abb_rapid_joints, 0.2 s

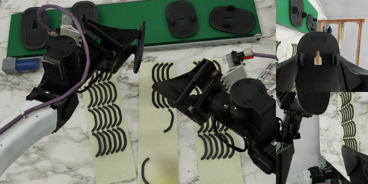R joints 42 73 38 19 -6 74, 269 4 202, 64 72 -27, 0 -35 -94, 87. L joints -18 87 44 27 13 -76, 405 100 186, 82 -50 -26, 12 -31 95, 65. Camera 4 0 852, 38 10 -92, 4 -99 -9
T_ROB_R: MoveAbsJ [42.0,73.5,38.3,18.6,-6.5,74.1], vmax, fine, tool0;
T_ROB_R: g_MoveTo 86.8;
T_ROB_L: MoveAbsJ [-18.1,86.7,44.5,27.3,12.9,-75.9], vmax, fine, tool0;
T_ROB_L: g_MoveTo 64.6;

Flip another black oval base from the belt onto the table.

T_ROB_R: MoveAbsJ [44.1,76.5,34.5,37.2,-5.0,83.3], vmax, fine, tool0;
T_ROB_R: g_MoveTo 87.1;
T_ROB_L: MoveAbsJ [-16.3,84.7,38.5,43.9,20.3,-85.4], vmax, fine, tool0;
T_ROB_L: g_MoveTo 50.8;
